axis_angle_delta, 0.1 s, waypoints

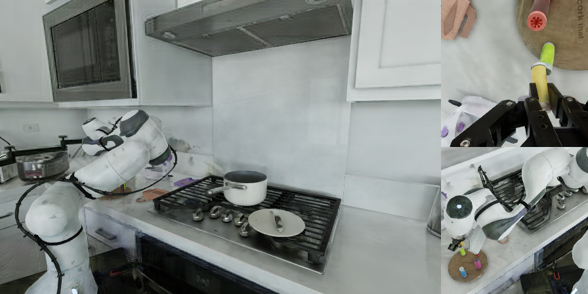R 537 -265 114, 23 -42 -88, 55 80 -24, 14. Camera -811 -56 465, 82 -54 -17, -55 -84 -1

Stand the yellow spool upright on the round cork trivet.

position: 2.2 2.5 2.2; rotation: -0.37 -0.74 -0.56 8.8; gripper: 0.0
